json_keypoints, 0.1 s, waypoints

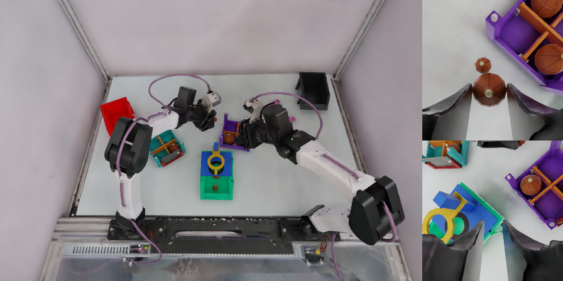R 285 -62 185, 51 67 -54, 63 -72 -30, 22. L 433 48 72, 40 -66 -63, -85 -52 2, 39. Camera -174 13 968, 50 3 -87, 1 -100 -3
{"right": {"points": [224.2, -141.8, 249.8, 272.2, -46.7, 190.7, 298.4, -76.8, 178.4]}, "left": {"points": [385.6, 128.0, 148.2, 408.3, 32.8, 72.7, 458.2, 63.5, 71.7]}}

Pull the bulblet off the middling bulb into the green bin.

{"right": {"points": [300.4, -169.0, 241.7, 314.6, -50.4, 210.6, 364.7, -74.8, 194.4]}, "left": {"points": [382.9, 122.6, 203.5, 382.1, 25.2, 132.7, 401.6, 29.0, 130.2]}}
